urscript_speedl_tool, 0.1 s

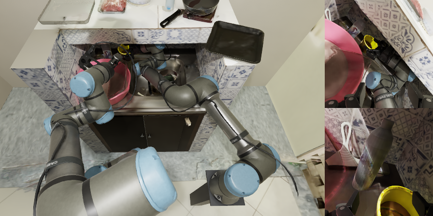R -262 826 987, -86 42 29, 13 -37 92, 87. L -215 599 625, 13 48 87, 64 -71 30, 70. Camera 1085, 1 85 53, 100 -2 0

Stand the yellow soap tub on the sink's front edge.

speedl(in_tool([-0.029, -0.017, 0.023, 0.02, 0.02, -0.02]), a=5) # right
rq_move(122) # right
speedl(in_tool([0.000, 0.000, 0.000, 0.00, 0.00, 0.00]), a=5) # left
rq_move(52) # left
